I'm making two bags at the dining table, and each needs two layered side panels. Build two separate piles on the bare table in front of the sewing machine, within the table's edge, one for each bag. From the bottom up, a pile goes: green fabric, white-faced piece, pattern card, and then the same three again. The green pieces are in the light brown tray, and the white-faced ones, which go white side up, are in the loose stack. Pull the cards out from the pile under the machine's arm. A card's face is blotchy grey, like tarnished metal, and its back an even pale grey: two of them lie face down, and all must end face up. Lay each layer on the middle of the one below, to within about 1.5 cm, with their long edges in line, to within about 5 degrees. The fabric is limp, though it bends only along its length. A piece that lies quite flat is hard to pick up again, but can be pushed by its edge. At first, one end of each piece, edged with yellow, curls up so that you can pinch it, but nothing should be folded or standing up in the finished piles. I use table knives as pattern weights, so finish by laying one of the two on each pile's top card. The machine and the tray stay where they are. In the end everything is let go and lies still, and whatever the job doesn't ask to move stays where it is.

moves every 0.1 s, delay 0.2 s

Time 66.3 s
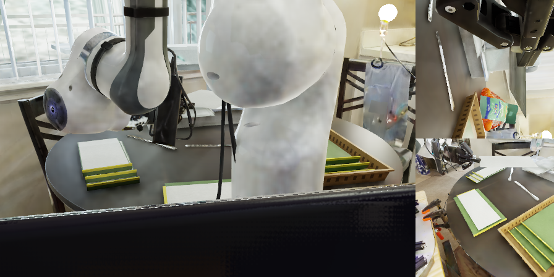C520 R494555463560520577487598485002e495435374

R498468465504518498498
R500469466504518498498
R502472476504513497498
R504474479504512497498
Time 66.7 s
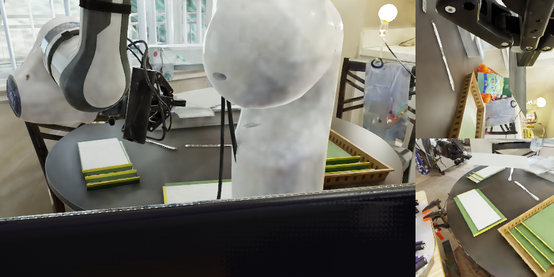C520 R490551453572521566482598489002e493435371

R507476480504511497498
R507477480504511496498
R506477481504510496498
R506478483504509496498
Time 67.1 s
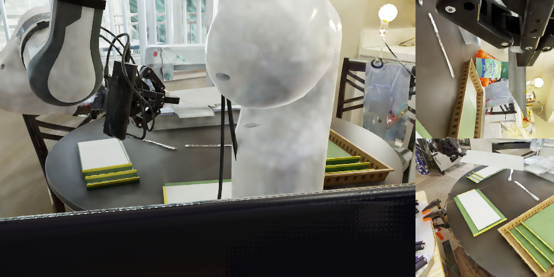C520 R488548447578522558479597491002e493435370

R507479484504508495498
R508480485504508495498
R508481485504508495498
R508481486504507495498
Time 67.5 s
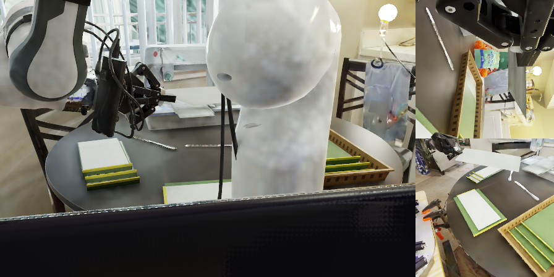C520 R486546444581523553477597492001e492435369

R508482489503506494498
R509483491503505494498
R510484492503504494498
R511485493504503494498
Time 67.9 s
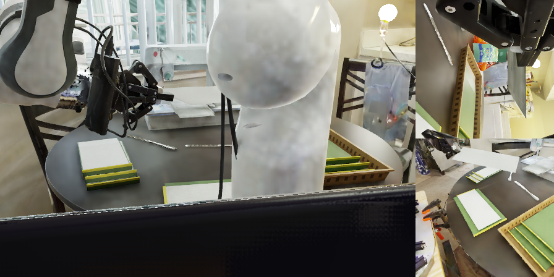C520 R485545442583524550476597493001e492435369

R511485493504503494498
R511485493504503494498
R510487494503503495498
R508490495503502497498
